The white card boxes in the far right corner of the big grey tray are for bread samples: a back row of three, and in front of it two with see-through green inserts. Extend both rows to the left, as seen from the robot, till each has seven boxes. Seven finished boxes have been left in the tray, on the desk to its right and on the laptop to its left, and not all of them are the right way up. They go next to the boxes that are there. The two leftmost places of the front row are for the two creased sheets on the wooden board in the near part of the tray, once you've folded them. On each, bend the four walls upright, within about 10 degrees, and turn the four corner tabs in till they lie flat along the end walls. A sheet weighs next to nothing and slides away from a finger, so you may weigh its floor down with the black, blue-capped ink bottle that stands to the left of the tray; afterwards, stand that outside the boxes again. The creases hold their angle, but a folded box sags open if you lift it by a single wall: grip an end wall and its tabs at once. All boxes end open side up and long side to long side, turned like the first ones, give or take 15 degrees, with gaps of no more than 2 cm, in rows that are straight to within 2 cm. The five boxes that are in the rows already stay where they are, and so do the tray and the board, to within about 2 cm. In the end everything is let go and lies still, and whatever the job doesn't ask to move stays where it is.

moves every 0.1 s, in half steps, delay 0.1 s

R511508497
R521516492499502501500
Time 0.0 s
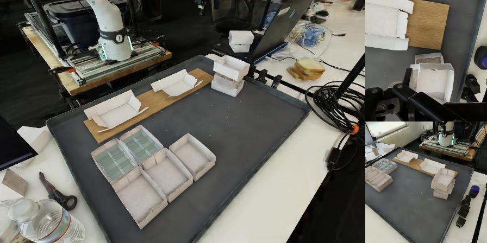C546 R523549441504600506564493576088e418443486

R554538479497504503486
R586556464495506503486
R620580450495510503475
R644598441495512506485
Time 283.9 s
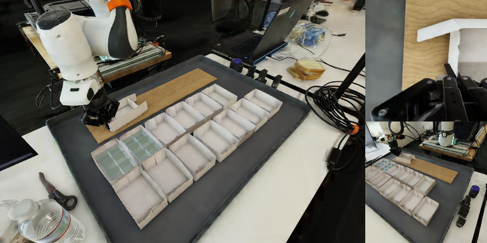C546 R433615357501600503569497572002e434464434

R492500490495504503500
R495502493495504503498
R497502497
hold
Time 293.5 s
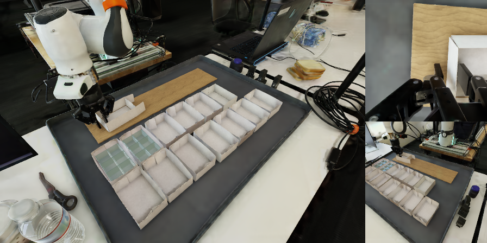C546 R427615361500600499570501571026e432462436

R497442500
R499412504
R508412515503498497500
R516424527503494497500
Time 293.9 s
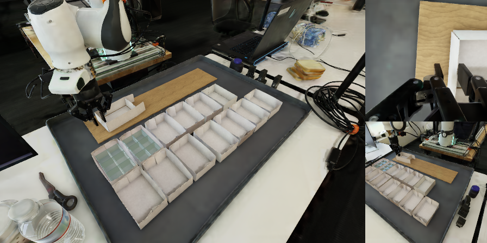C546 R427608359499600499570502572026e431459440

R537454563503480497514
R555480592503468500514
R579494625503452500527
R596498642501442499517
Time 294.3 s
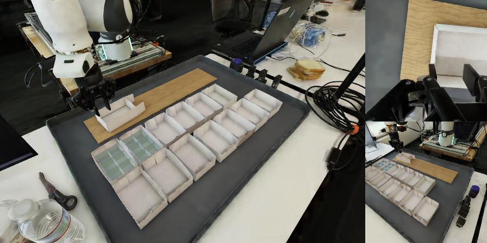C546 R432601365499600500561500579039e429453448

R591496630498444496532
R578492613497448495523
R547490577496464496517
R522490547496476496508
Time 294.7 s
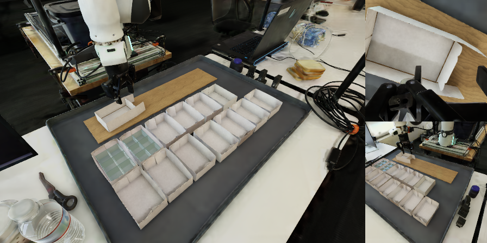C546 R447601383498600502538499592070e427450456

R505492521496488496505
R498494509496494496500
R496496502496496496500
R496496502
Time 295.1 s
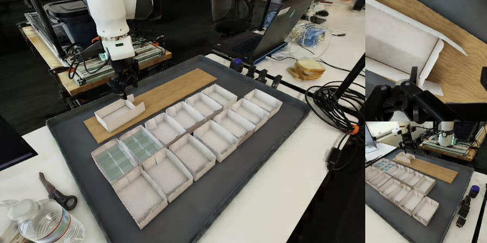C546 R449601387499600502532499595077e426448459

R496498502
R496498502
R496498502
R496498502
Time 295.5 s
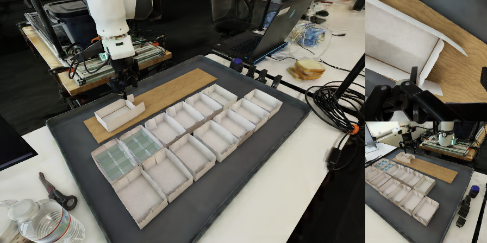C546 R449601387500600500531500595077e425448459

hold
hold
hold
hold
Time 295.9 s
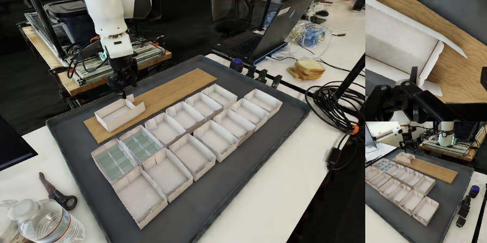C546 R448600388501600500531500595077e425448460

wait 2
R495500506501498501500
R488500511500496503500
R486510512
R489518509
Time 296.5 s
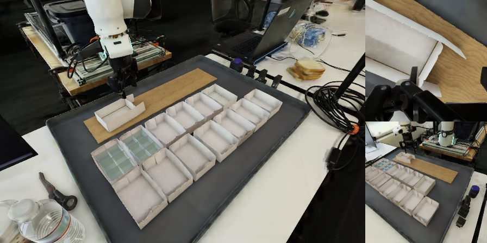C546 R448601388501600500531500595077e425448460

R490542505
R494564500
R494582497
R494592495
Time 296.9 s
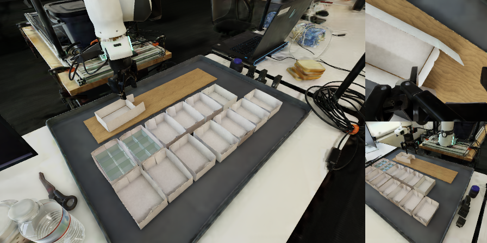C546 R447604390502600499530500595077e426449458

R494584492
R498570487
R501546484
R502526483
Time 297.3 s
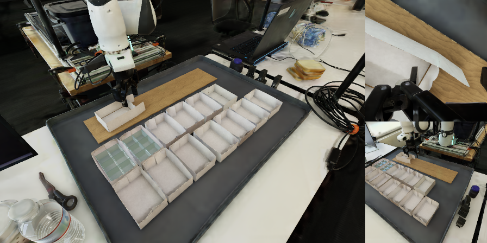C546 R446614391500600499530500595077e432453451

R503512484501500501490
R505504486500500500490
R505502480501522501474
R506500476501544501483
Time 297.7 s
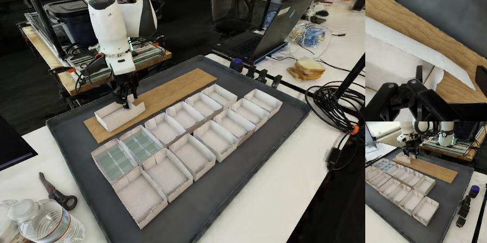C546 R446615390500600499530501595065e433454449

R504500471501560501468
R503502473503566500479
R503508479504558501465
R500510482507552501473
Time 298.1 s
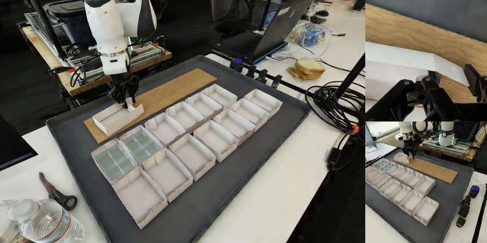C546 R445613386501600497555502584036e434454449

R502514489506534503469
R504514493507520504480
R507522507510512504487
R511524512510506504500
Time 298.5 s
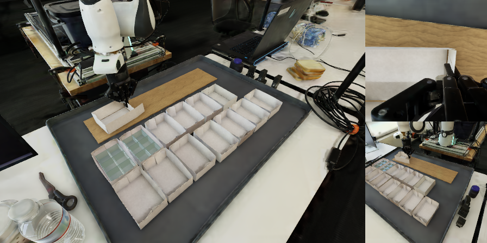C546 R444612383502600496567502574002e434454450

R511524512510504504500
R509524511510504504500
R509524511509502505498
R509524511507502504498
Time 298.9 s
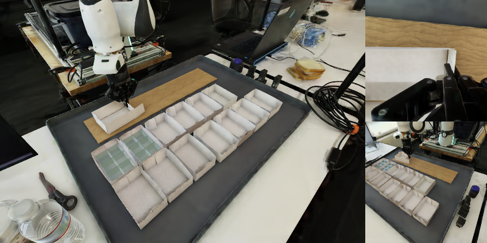C546 R444612383502600497569501573002e434454450

R509524511507502504498
R509524511507502504498
R509524511507502504524
R509524511507502504524
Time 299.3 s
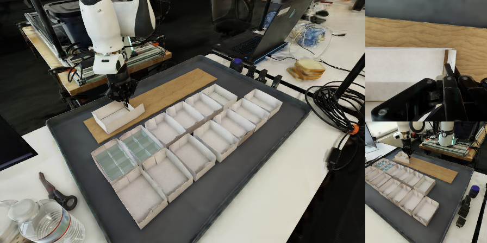C546 R444612383502600497569501572003e434454449

R509524508507500504522
R507514498503500503511
R504502490
R501494490
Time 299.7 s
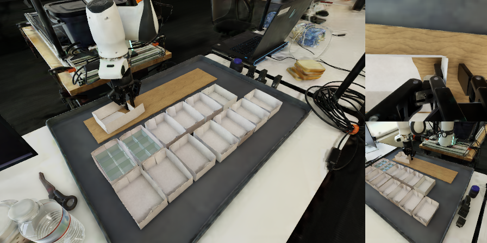C546 R445615386500600500569500572026e437456448

R501494490
R500494492
R498496493
R496496496
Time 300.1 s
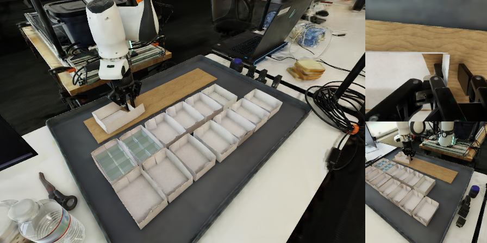C546 R446615385500600500569500572026e437456448

R496496499
R494496500
R497482500
R499468501
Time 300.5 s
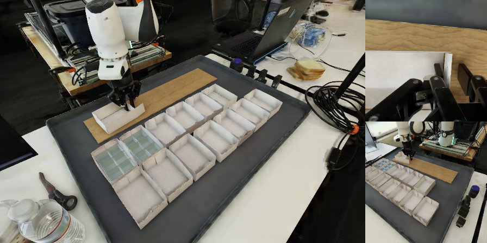C546 R446615384500600500569500572026e437456448

R501434501
R506404505
R515404508500506497500
R522416512500514494500
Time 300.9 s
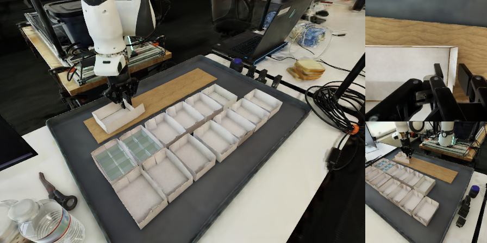C546 R444609382498600500570501572026e435454451

R537446509500536494519
R550470504500556497519
R555486498500562500537
R556494491499562501527
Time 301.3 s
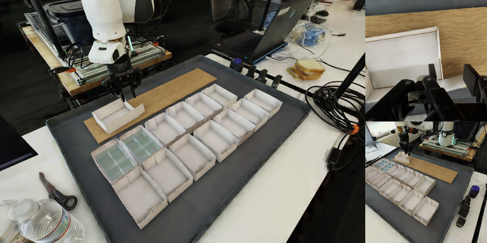C546 R450601382501600500583499556044e430450457

R539498489499546501529
R521502489500530503519
R507504493500516503509
R500502494500508503500
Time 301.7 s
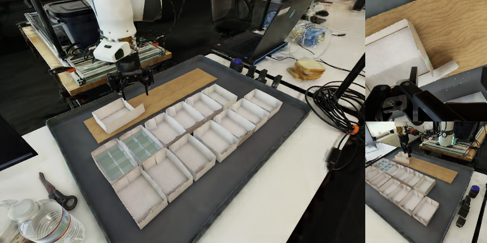C546 R456600381501600500593499536078e432450457

hold
hold
hold
hold
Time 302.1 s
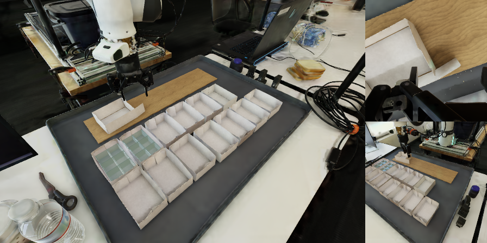C546 R456600380501600500594500533078e433451457

hold
hold
hold
hold
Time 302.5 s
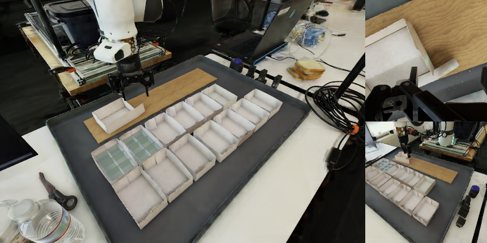C546 R456600380500600500594500533078e433451457

hold
hold
hold
hold
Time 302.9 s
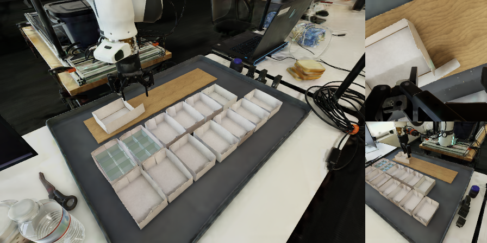C546 R456600380500600500594500533078e433451457

R497500500500490500500
R492500500500482500500
R480500498501454499494
R467500498503432500494
R452500497503408500490
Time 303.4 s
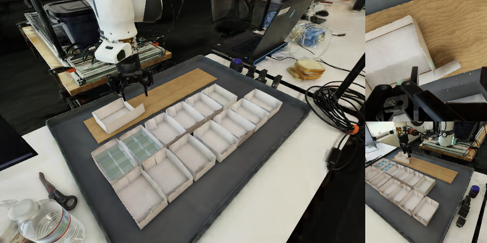C546 R455600380499600500589501545073e433451457

R446498497503392500494
R445496499504382498489
R445496502505378497494
R446494503505376497490
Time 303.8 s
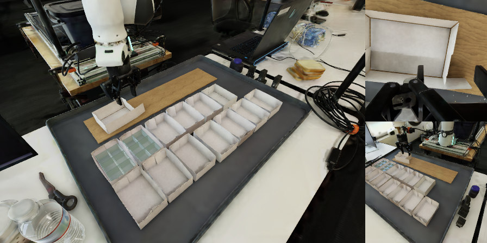C546 R447601378497600501554501584061e431451455

R448492501505374494495
R449488503505374494488
R450488501505374494494
R452486503505378494490
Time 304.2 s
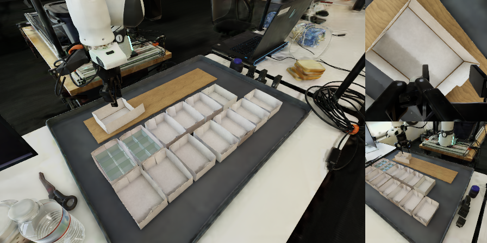C546 R437602378495600503494497600050e428451453

R455486502507380493495
R465484503505400491500
R475484501504420493500
R487484502501448493500
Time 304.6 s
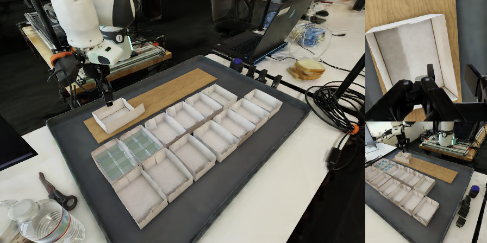C546 R430602378494600504442493581043e425451452

R500486503500468494500
R504486504500482494500
R507486504500488494500
R506486505500492494500
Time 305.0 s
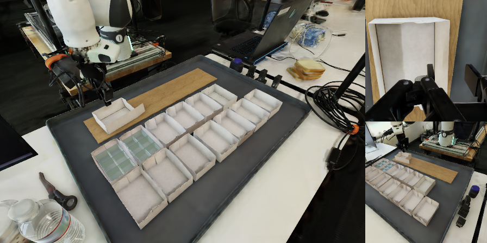C546 R428602378494600505430493571043e424451452

R504486504498494496500
R503488503
R502490504
R502496507
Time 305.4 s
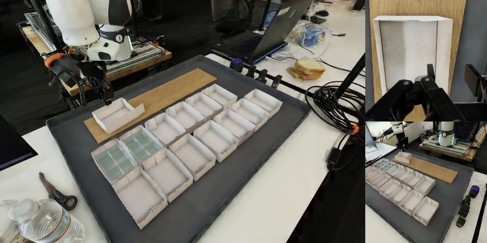C546 R429600377495600504428494569043e423450453

R500500508
R502502507
R500504503
hold
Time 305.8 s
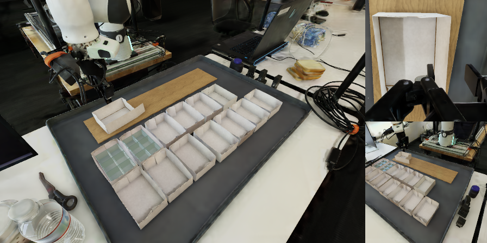C546 R429600378496600504428494569043e422449454

hold
hold
hold
hold
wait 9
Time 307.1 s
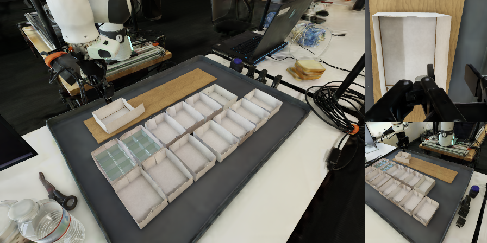C546 R429600378496600504428495569043e422450454

hold
R499516499
R500532497
R500554494
R503574494
R504578493
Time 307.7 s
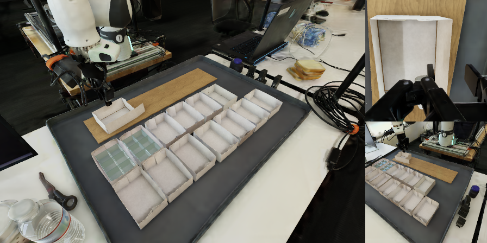C546 R428604378495600503428494569043e424451451

R504576490
R502558489
R504540487
R502520489
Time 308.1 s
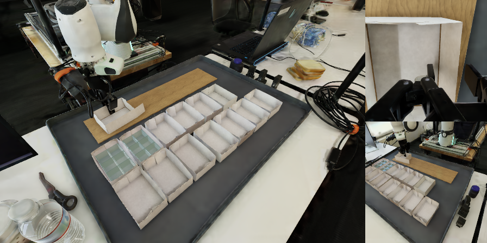C546 R428613378494600503428493570043e428456444

R502506491
R503500494501500496484
R503498497501500496484
R511494494509500502470
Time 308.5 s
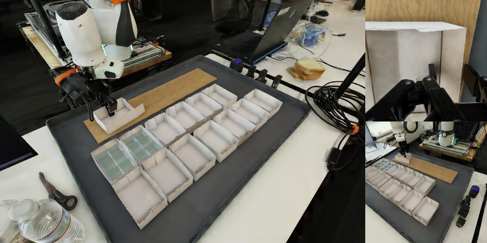C546 R428615377494600504428493570034e429457442

R519492488515500511480
R518492489515500511473
R515496489512500508482
R508500497509500505493
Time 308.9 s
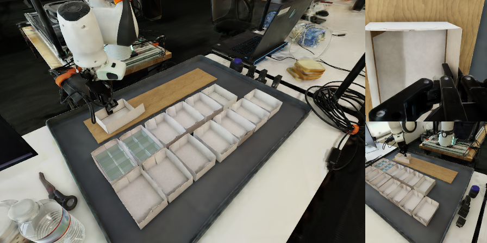C546 R429614376491599507428489569005e430457442

R500504503507502504500
R499504504506502503500
R500504506506502503500
R500504506506500503498
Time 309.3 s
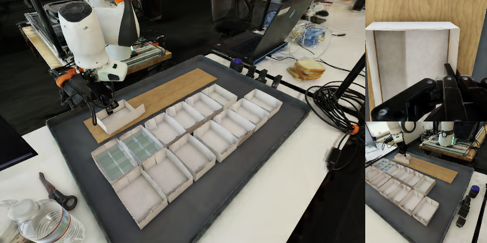C546 R430614375490599508429488569002e431458442

R500504506
R500504506
R500504506
R500506506503500500524
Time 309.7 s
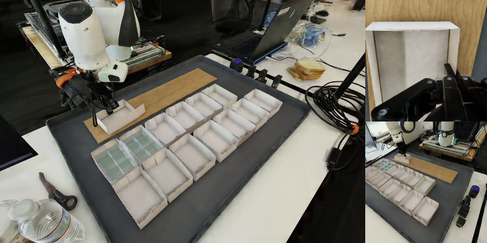C546 R430613375490599509429486569002e432458441

R500506506501500499524
R500504503500500500521
R503498497499500499511
R507494493
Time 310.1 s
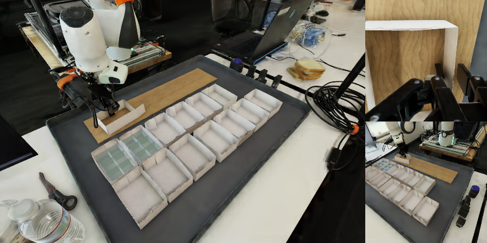C546 R429615376489599512429484569025e432459441

R507494493
R507494493
R507494495
R504496496
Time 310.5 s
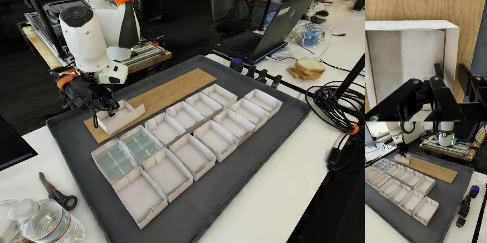C546 R429615376489599511429484569026e432459441

R503496497
R501496499
hold
R500482503
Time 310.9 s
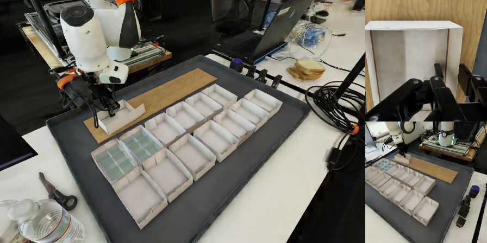C546 R430614375489599510429485568026e432459441

R500468503
R500438503
R498410509
R498412514501508501500
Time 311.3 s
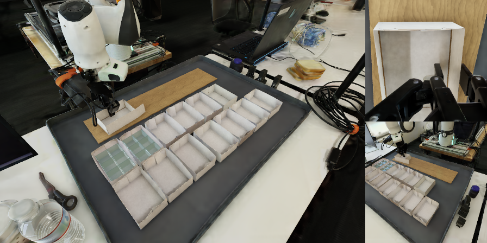C546 R431611374490599509429487569026e431457443

R501424520501516501500
R513452525499540501508
R520476529497562503508
R531490528493586505515
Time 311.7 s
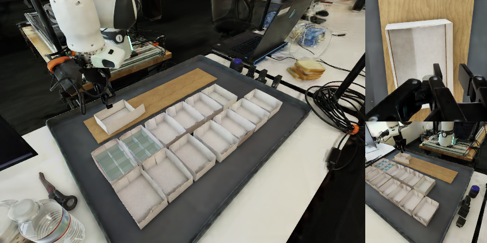C546 R432601373491599507438489578031e427452449

R538496526493602505509
R545496522490614502515
R548496516487618502508
R547496513486622501515
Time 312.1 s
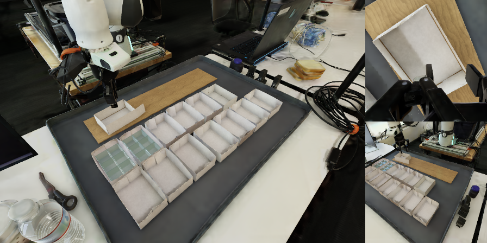C546 R439601375493599507485492598048e429452451

R547496513487622499509
R549496514489624498515
R546496514490624496508
R545496513490620496514
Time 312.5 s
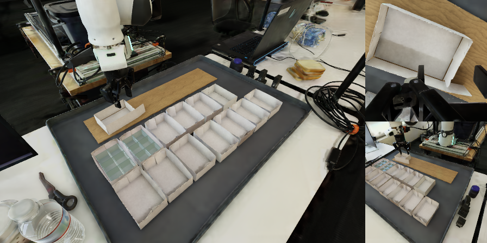C546 R447601376496600504546499589066e431452453

R543496512491618495508
R535496512493600496506
R528498511496582496500
R515498511497554497500
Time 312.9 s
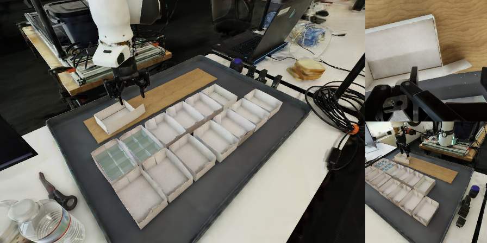C546 R454600376499600501587501550077e433452454

R505498507499534499500
R497498506500518500500
R495500506500510500500
R495500506
